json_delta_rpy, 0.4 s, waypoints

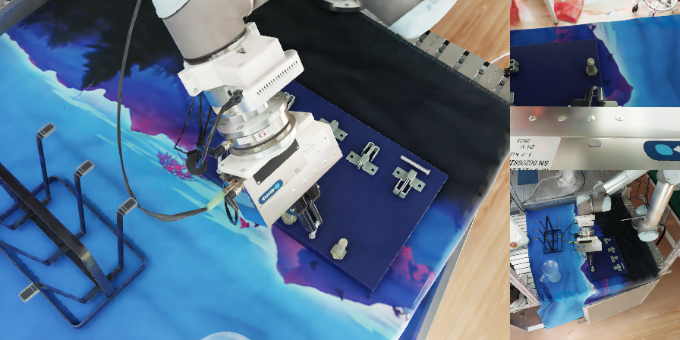R 407 270 56, 0 64 -77, 100 0 0, 4. Camera 704 390 725, -39 -30 -87, -68 73 5

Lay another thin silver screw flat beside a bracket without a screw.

{"arm": {"position": {"x": -2.0, "y": 0.1, "z": 33.1}, "rotation": {"roll": 0.1, "pitch": 1.6, "yaw": -1.8}, "grip": 0.00}}
